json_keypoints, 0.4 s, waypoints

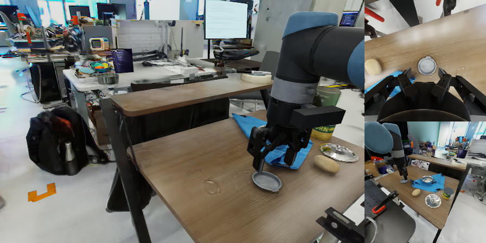R 515 44 54, 0 -1 -100, 19 98 -1, 76. Camera 275 434 340, 77 -47 -43, -50 -86 4
{"arm": {"points": [515.3, 44.5, 173.8, 505.7, -3.2, 54.1, 524.3, 90.6, 53.4]}}

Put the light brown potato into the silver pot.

{"arm": {"points": [488.6, -112.6, 173.3, 479.0, -160.3, 53.6, 497.6, -66.4, 52.9]}}
